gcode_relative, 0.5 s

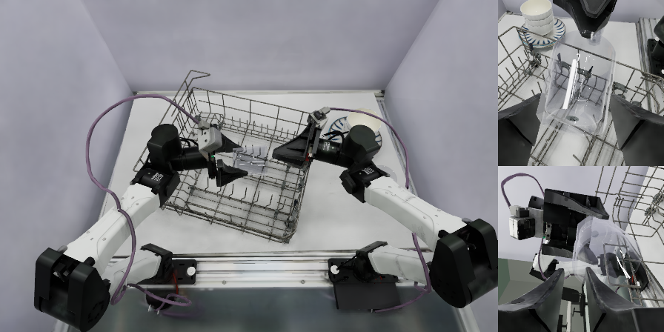R 247 -34 309, 30 95 3, 17 -3 -99, 26. L 241 62 278, 17 -98 -7, -98 -17 -1, 69. Camera -111 43 856, 50 0 -87, -1 -100 0

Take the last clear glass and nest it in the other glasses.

T1 G91 G1 X-3.9 Y27.8 Z-0.7 A-0.1 B0.3 C1.2 S25.9
T2 G91 G1 X0.0 Y0.1 Z-0.9 A0.2 B0.3 C0.1 S29.6
